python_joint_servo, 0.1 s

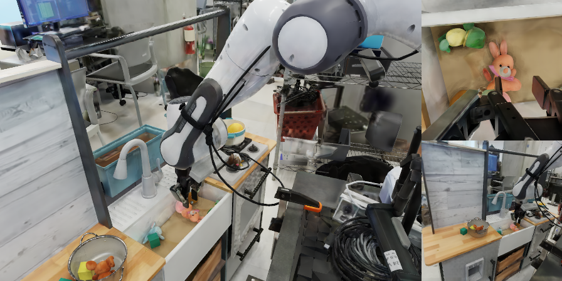R joints -9 69 -6 -81 9 148 -7, 642 -168 -5, -4 -2 -100, 21 98 -3, 40. Camera 279 464 635, 36 -79 -50, -91 -42 0
arm.servo_j([-0.155, 1.197, -0.109, -1.421, 0.163, 2.577, -0.122])
arm.gripper.move(0.040)

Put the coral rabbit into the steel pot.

arm.servo_j([-0.162, 1.303, -0.113, -1.290, 0.149, 2.525, -0.125])
arm.gripper.move(0.059)
